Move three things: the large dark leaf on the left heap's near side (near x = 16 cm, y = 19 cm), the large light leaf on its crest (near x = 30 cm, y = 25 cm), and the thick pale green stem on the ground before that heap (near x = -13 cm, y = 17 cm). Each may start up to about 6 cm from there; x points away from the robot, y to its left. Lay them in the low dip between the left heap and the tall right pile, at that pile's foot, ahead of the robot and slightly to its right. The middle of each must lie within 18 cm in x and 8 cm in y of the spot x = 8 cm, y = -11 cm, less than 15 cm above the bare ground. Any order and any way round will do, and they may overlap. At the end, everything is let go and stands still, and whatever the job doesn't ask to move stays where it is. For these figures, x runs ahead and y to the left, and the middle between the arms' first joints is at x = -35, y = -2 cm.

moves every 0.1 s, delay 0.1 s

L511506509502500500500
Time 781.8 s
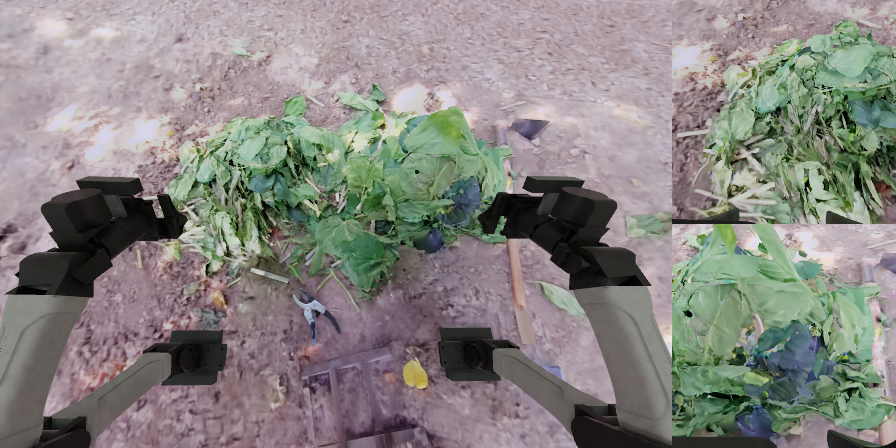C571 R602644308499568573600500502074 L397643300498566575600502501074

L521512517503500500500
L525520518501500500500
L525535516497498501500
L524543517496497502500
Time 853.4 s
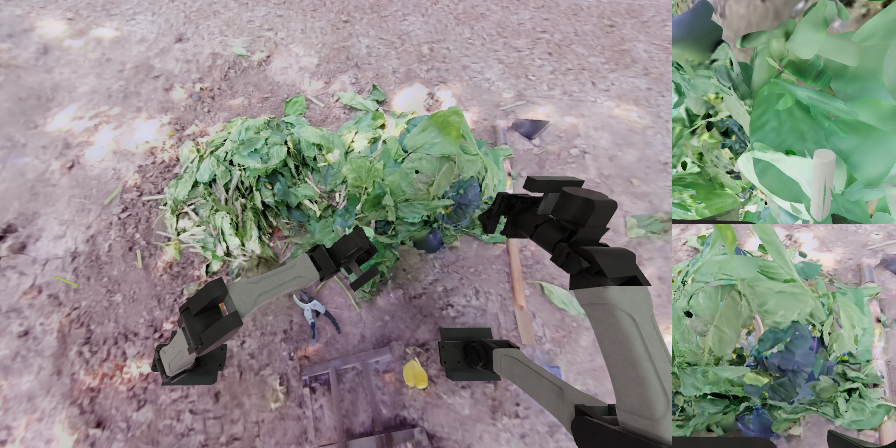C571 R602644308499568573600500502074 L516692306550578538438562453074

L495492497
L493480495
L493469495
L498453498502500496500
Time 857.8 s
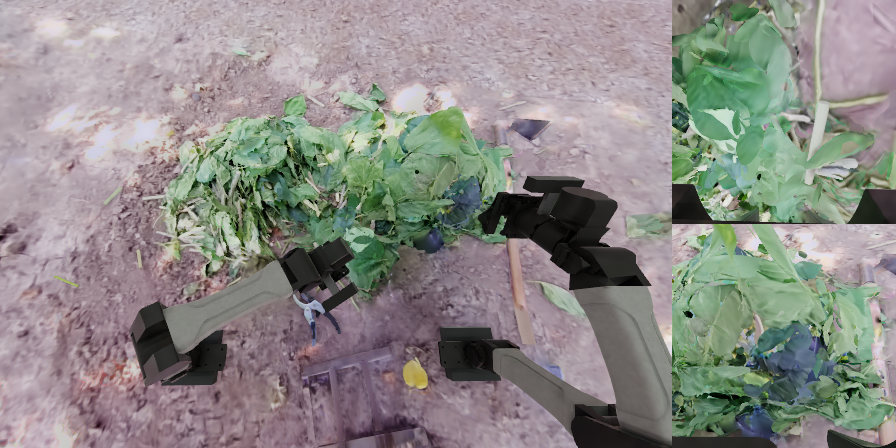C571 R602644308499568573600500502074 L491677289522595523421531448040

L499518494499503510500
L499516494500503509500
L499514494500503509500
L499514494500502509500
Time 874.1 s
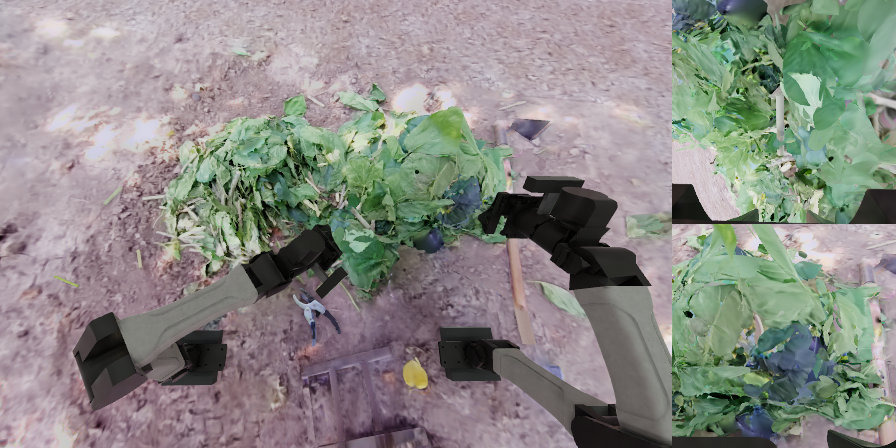C571 R602644308499568573600500502074 L492664302554569549449573454041

L498487500502498498500
L498487500502498498500
L499486499502498497500
L500486500502499497500
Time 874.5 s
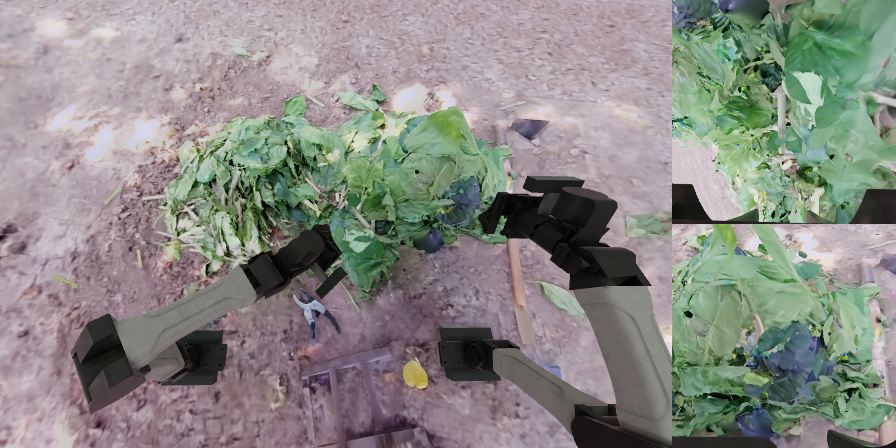C571 R602644308499568573600500502074 L492664302553569549449572453041

L500488500
L500493500
L500497500
hold
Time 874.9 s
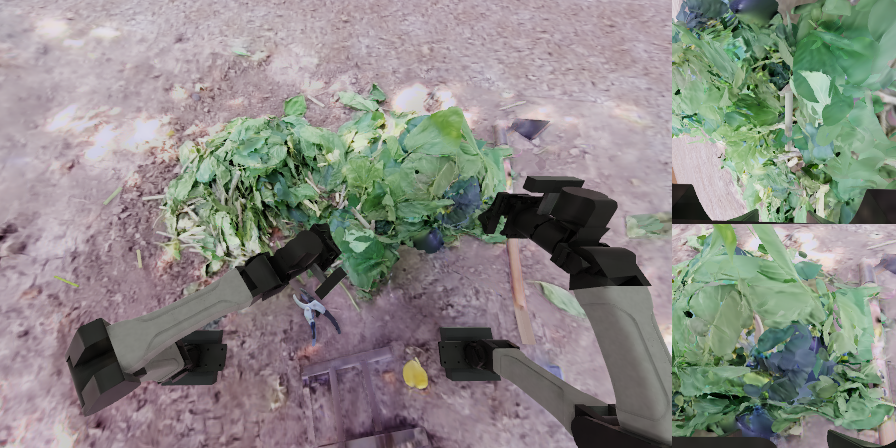C571 R602644308499568573600500502074 L492661301554567550451574454041

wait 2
L498511509498499502493
L496523519497498504493
L497525518496499504487
L496534525495498505487
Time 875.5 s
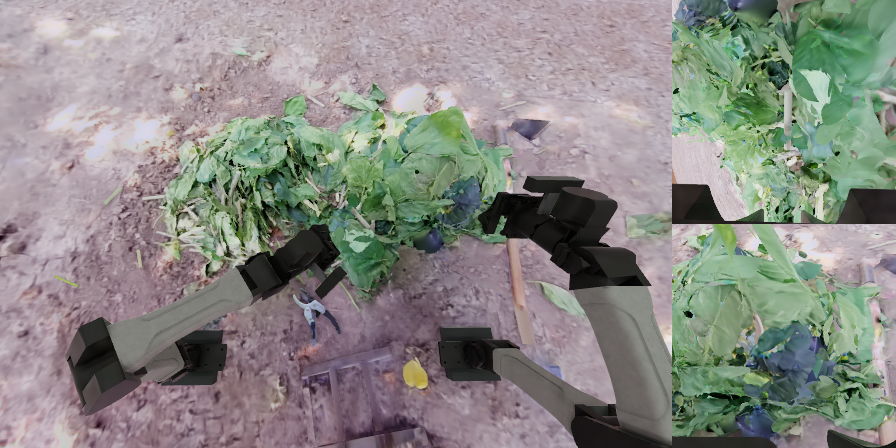C571 R602644308499568573600500502074 L491663302553568550450573453029

L497535529495499505487
L501527526496500504491
L502529526496501504494
L502531526495501504496
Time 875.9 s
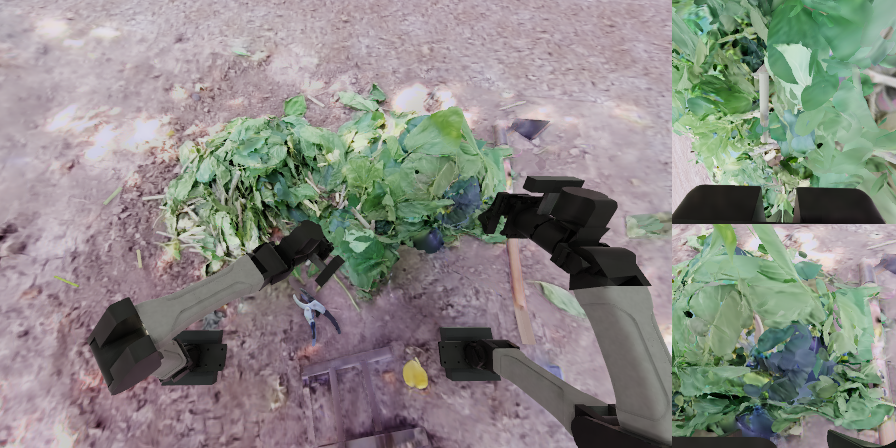C571 R602644308499568573600500502074 L487674309546574549448567447006

L503527521496501504495
L501529517497501503500
L503528513
L504531511
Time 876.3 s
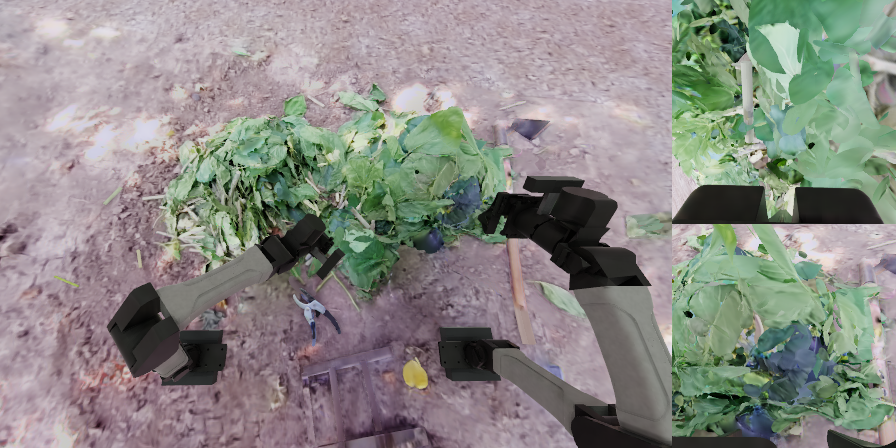C571 R602644308499568573600500502074 L487680313544577547447564445000

L501538508498502501500
L497536504496502503500
L495539501495502504500
L495537501496502503500
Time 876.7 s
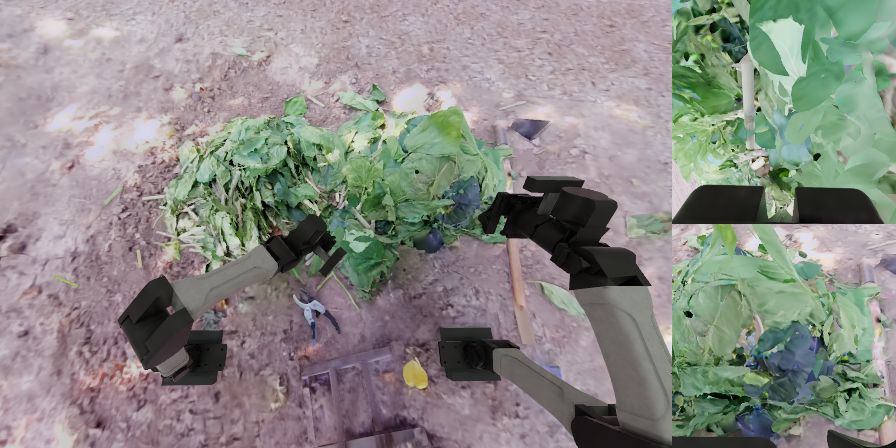C571 R602644308499568573600500502074 L489685315546575548449567446000

L496532501496502503500
L494532500496502504500
L495531501496502504500
L495531502497501503500
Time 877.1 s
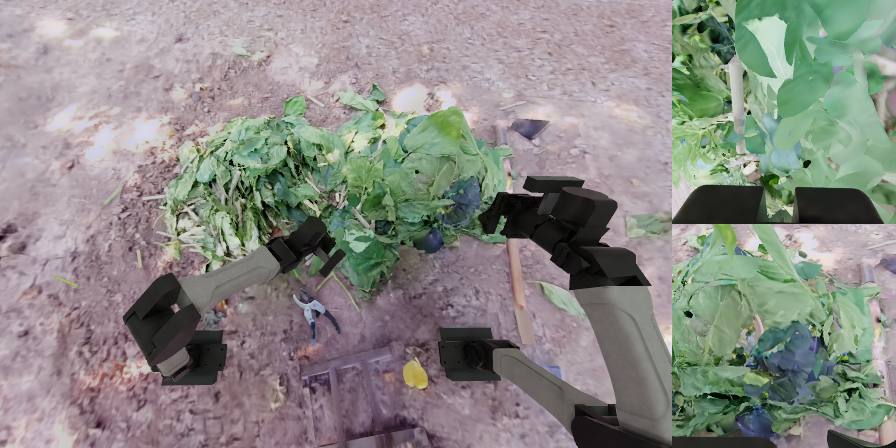C571 R602644308499568573600500502074 L489688315546575548448567446000

L495532502497501503500
L494531501496501504500
L494531501496501504500
L495530501496501503500
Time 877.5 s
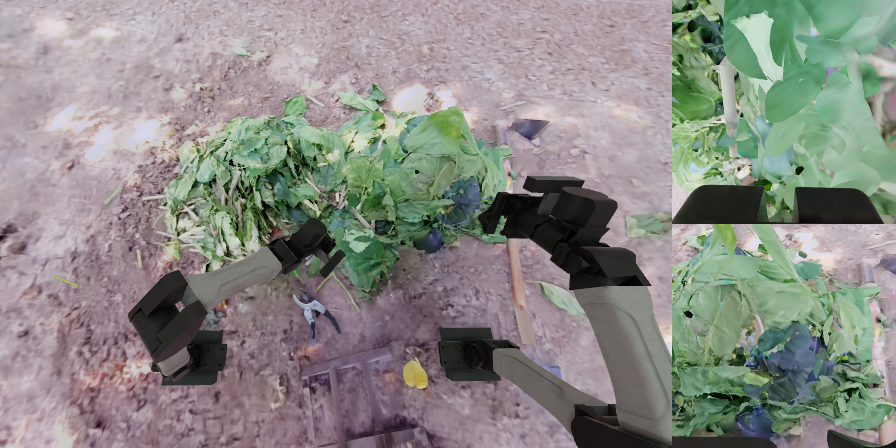C571 R602644308499568573600500502074 L489692315546575548448567446000

L494529501497501503500
L494527500496501504500
L494524500496501504500
L494522501497501503500
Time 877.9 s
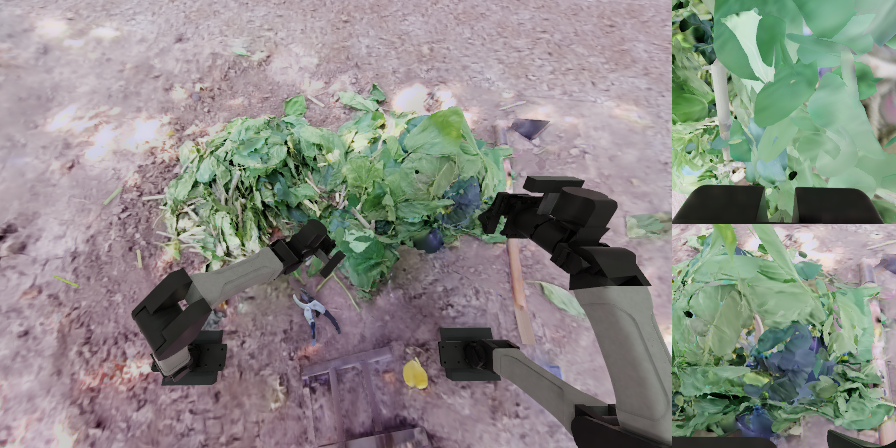C571 R602644308499568573600500502074 L489694315546575548448566446000

L495521501497501503500
L494522501497501503500
L495518501497501503500
L497510501
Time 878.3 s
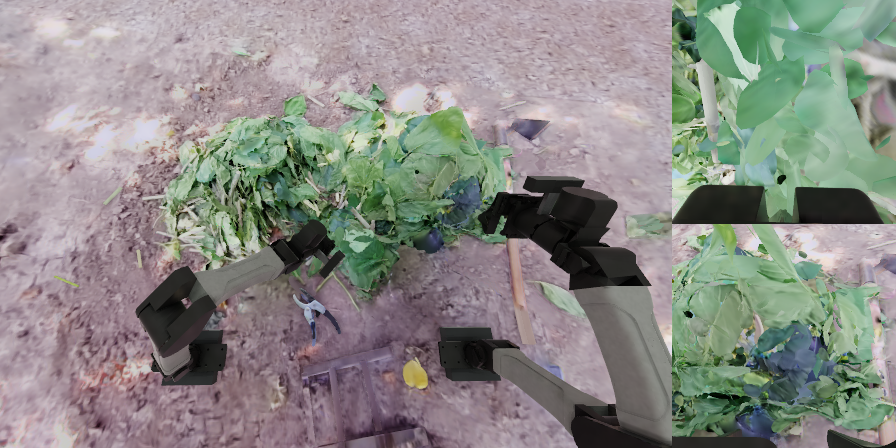C571 R602644308499568573600500502074 L487698315544577546447564445000

L500502500
L500502500
L500502500
L500502500
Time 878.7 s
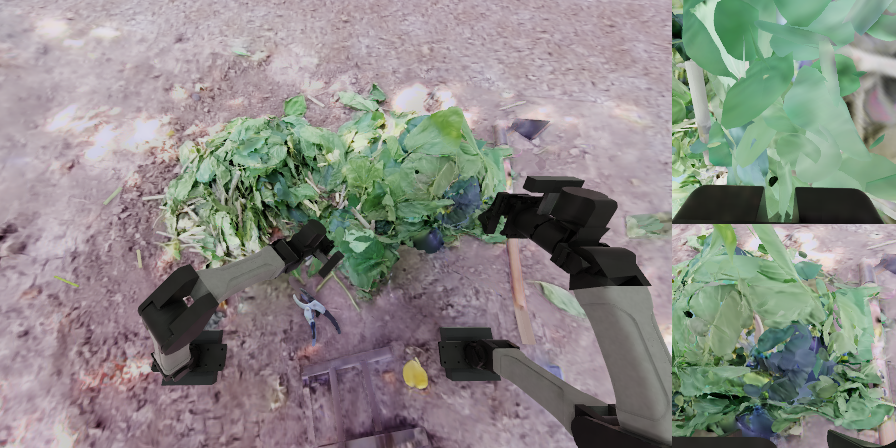C571 R602644308499568573600500502074 L487698315544577546446564445000

L500502500
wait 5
L501499500
L501497500
L505497501
L509497502
L513497503
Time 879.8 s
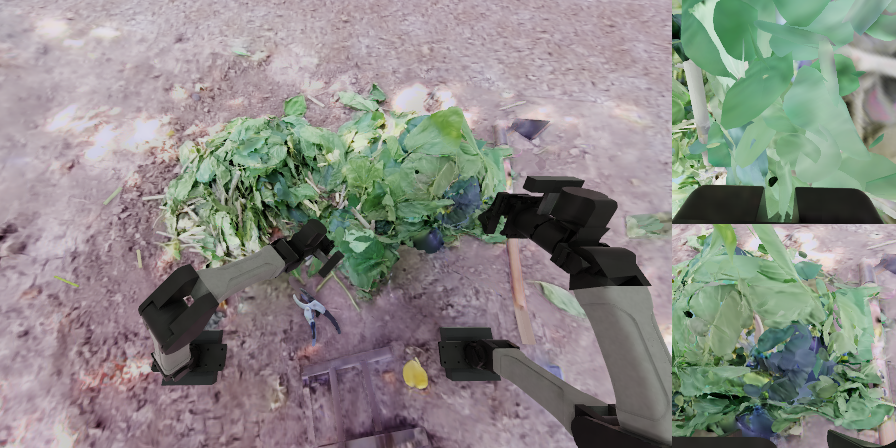C571 R602644308499568573600500502074 L487698316544578545445563444000

L516498503
L518498501
L519498501
L519498500
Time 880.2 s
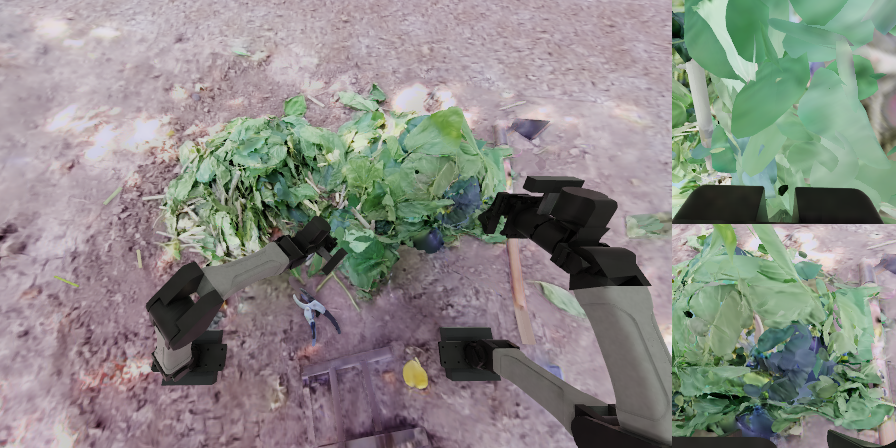C571 R602644308499568573600500502074 L490699318543578545445563444000

L520498499
L516497498
L516497497
L517497497
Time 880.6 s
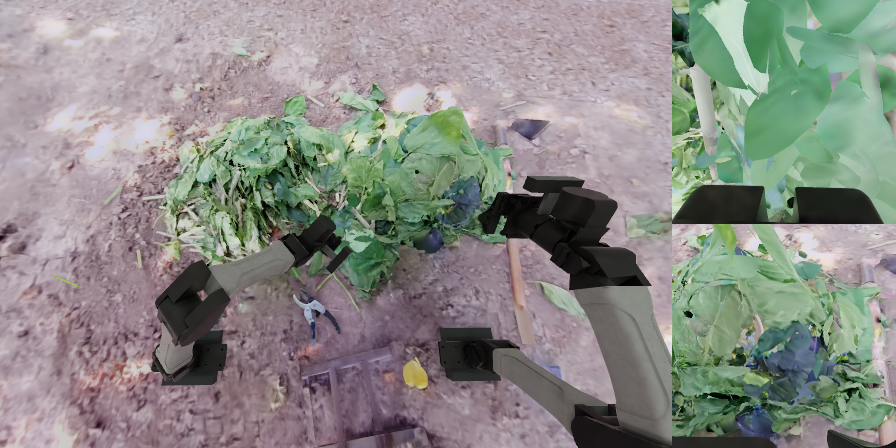C571 R602644308499568573600500502074 L492699319543578546445562444000

L518497497
L518497496
L518497496
L519497496
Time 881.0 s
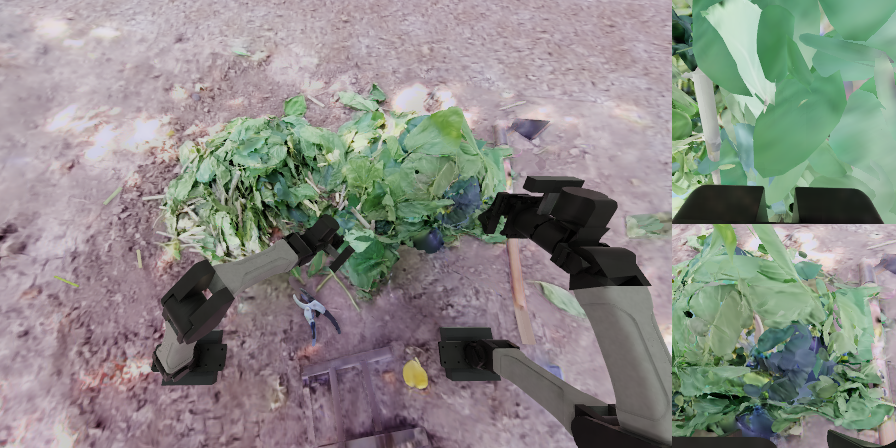C571 R602644308499568573600500502074 L494699320542578546445562444000

L517496495
L515496494
L513496494500502497500
L513496494500502497500
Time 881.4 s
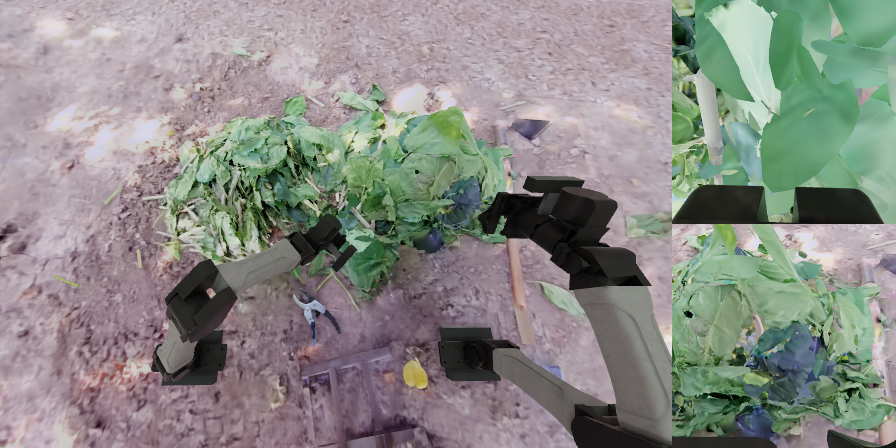C571 R602644308499568573600500502074 L496700320542578546446562444000

L513496493500502497500
L513496493500502497500
L513496494500502497500
L512496494
L510496495
L506496497
L502496501
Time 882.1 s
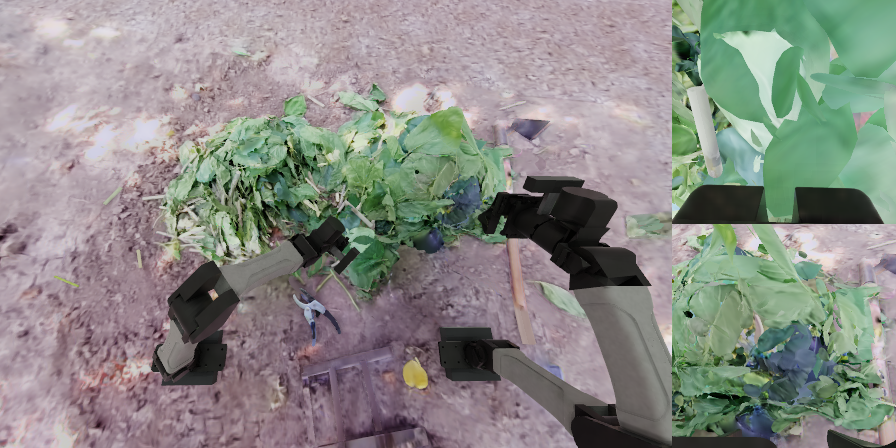C571 R602644308499568573600500502074 L499700318544578545445563444000

L499495504
L497495505
L497495505
L497495505
L497495505
L498496504
L498496504
L499496503
L499496502
L497489502
L496481501
L494474501
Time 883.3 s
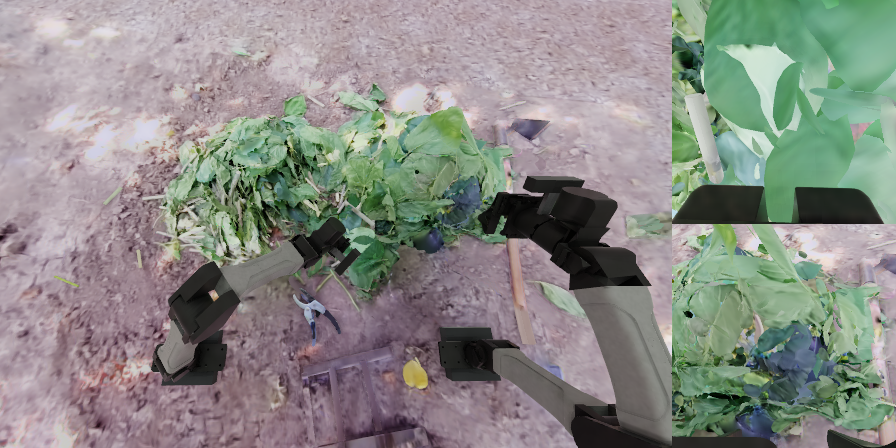C571 R602644308499568573600500502074 L500700317545578544445562444000

L493467501
L493460502
L493457503503499498500
L494465504503499498500
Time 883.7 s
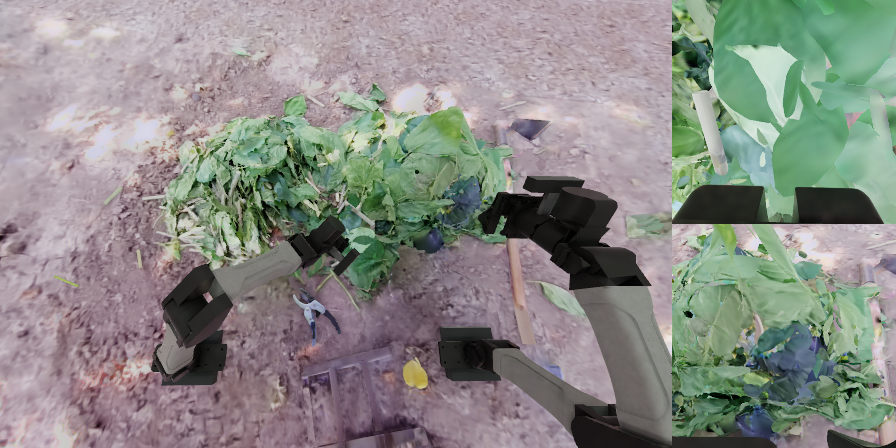C571 R602644308499568573600500502074 L498696316544579543444561444000

L495474505503499498500
L495483504
L494487504
L494487504
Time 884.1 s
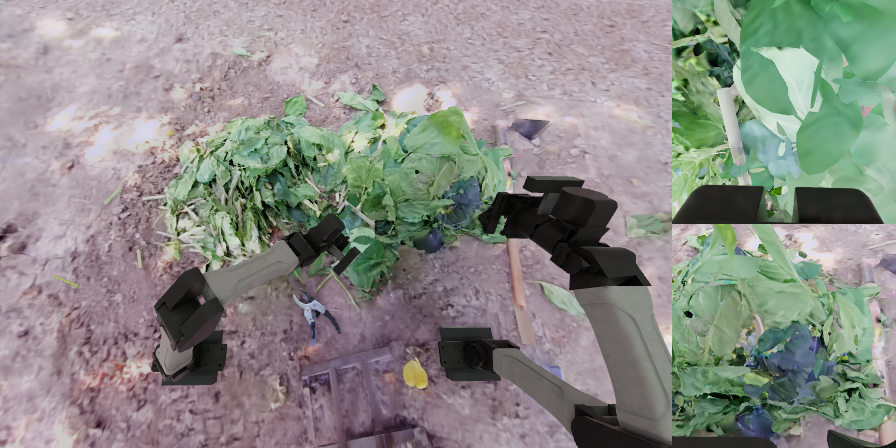C571 R602644308499568573600500502074 L499691316545578544445563444000

L494487504
L495487503
L497489503
L498495501
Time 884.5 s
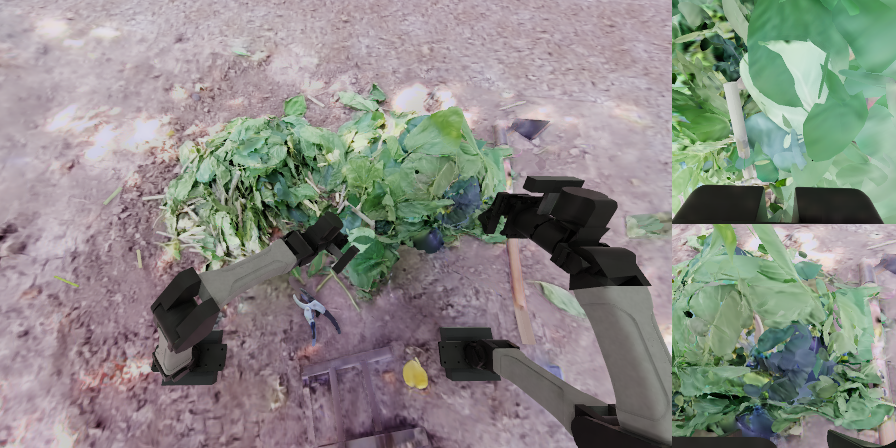C571 R602644308499568573600500502074 L498688317545577545446563444000

L498501500
L498504499
L499503499
L499504499
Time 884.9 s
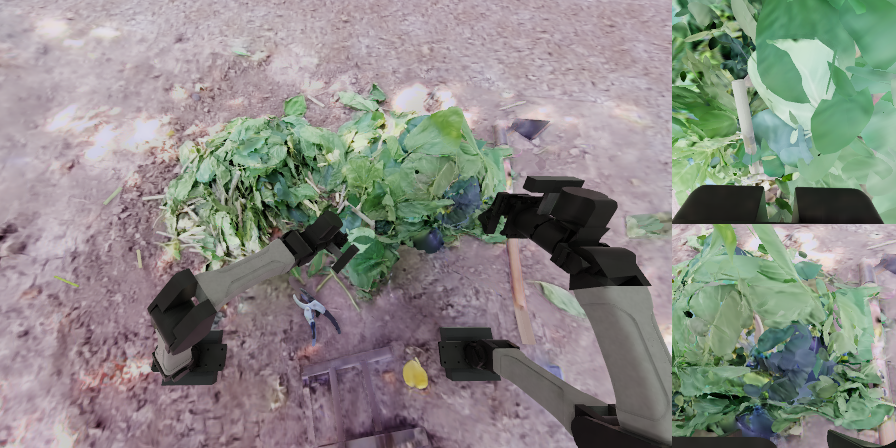C571 R602644308499568573600500502074 L497687318545577545446564445000

L499504499
L499503499
L499503499
L499503499
L499503499
L499503499
L493493490499500501540
L488482481499500501540
L484471475500500500540
L486463473501500498540
L486464471501500498525
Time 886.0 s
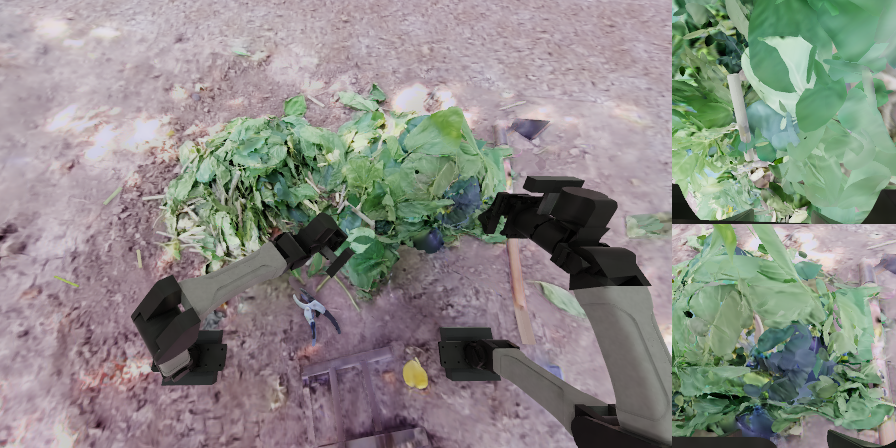C571 R602644308499568573600500502074 L492682313543578545445562444056

L487469468500500499512
L487474467
L486475468
L485474469
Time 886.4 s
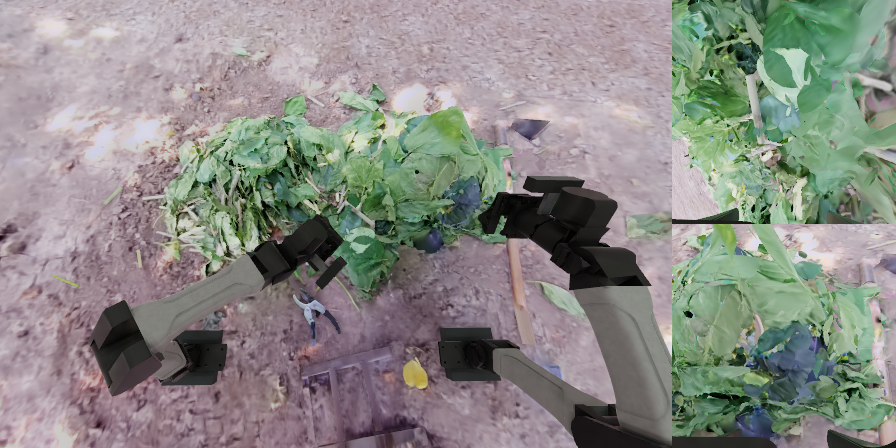C571 R602644308499568573600500502074 L487669305544577546445564446075

L485473470
L491483479
L497494487
L500506492
